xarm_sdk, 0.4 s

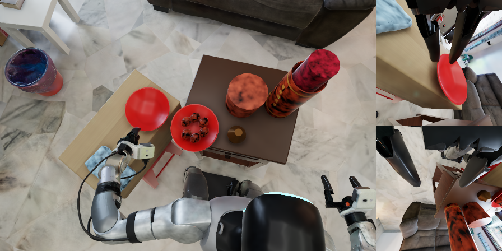R 172 -276 882, 88 18 -43, -19 98 1, 78. L 208 370 791, 72 0 -70, 70 0 72, 21. Camera 55 148 1609, 26 6 -96, 20 -98 -1
right.set_servo_cartesian([171.9, -276.5, 882.2, 179.2, 64.3, -169.6])
right.set_gripper_position(846)
left.set_servo_cartesian([207.6, 369.7, 791.4, 134.1, 0.2, 90.0])
left.set_gripper_position(226)

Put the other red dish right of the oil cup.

right.set_servo_cartesian([172.0, -276.4, 882.3, 179.2, 64.2, -169.5])
right.set_gripper_position(850)
left.set_servo_cartesian([213.8, 367.9, 765.8, 135.1, 0.1, 89.9])
left.set_gripper_position(238)
